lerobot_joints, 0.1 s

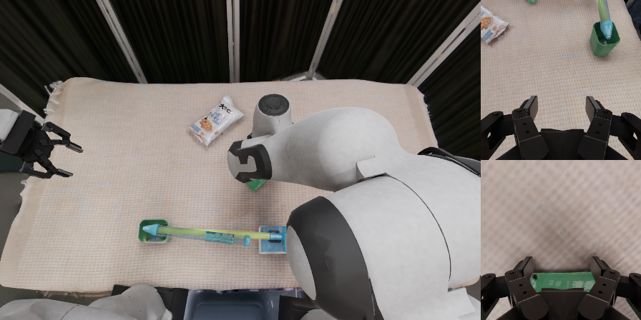R joints 24 27 -2 -129 1 156 16, 495 -47 11, 0 -1 -100, -63 -77 0, 72. L joints -2 1 45 -133 -24 107 104, 349 459 193, -2 -54 -84, -100 4 0, 60. Camera 146 -15 848, 37 5 -93, 13 -99 0
{"right_j1.pos": 23.6, "right_j2.pos": 27.0, "right_j3.pos": -1.5, "right_j4.pos": -129.3, "right_j5.pos": 1.0, "right_j6.pos": 156.2, "right_j7.pos": 16.0, "right_grip.pos": 85, "left_j1.pos": -1.6, "left_j2.pos": 1.0, "left_j3.pos": 44.6, "left_j4.pos": -133.0, "left_j5.pos": -24.1, "left_j6.pos": 107.1, "left_j7.pos": 103.7, "left_grip.pos": 71}

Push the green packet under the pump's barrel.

{"right_j1.pos": 25.3, "right_j2.pos": 25.3, "right_j3.pos": -1.0, "right_j4.pos": -132.1, "right_j5.pos": 0.7, "right_j6.pos": 157.2, "right_j7.pos": 17.6, "right_grip.pos": 84, "left_j1.pos": -1.6, "left_j2.pos": 1.0, "left_j3.pos": 44.6, "left_j4.pos": -133.0, "left_j5.pos": -24.1, "left_j6.pos": 107.1, "left_j7.pos": 103.7, "left_grip.pos": 71}
